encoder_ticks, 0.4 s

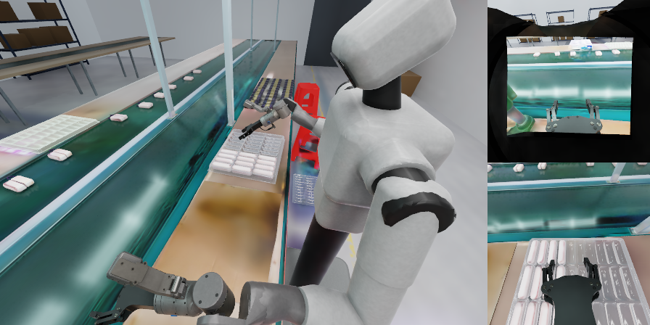R joints -20 29 32 -115 23 56 23, 422 -438 142, 78 2 -62, 2 -100 -2, 72. L joints 3 15 -18 -111 -15 37 -7, 535 389 193, 96 8 -26, 9 -100 0, 72. Camera 212 481 684, 17 -77 -62, -98 -21 0
1822,2377,2414,734,2306,2688,2309,72,2085,2221,1846,788,1876,2466,1966,72

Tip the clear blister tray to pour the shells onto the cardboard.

1757,2444,2492,782,2338,2704,2359,72,2089,2234,1810,785,1863,2476,1956,72
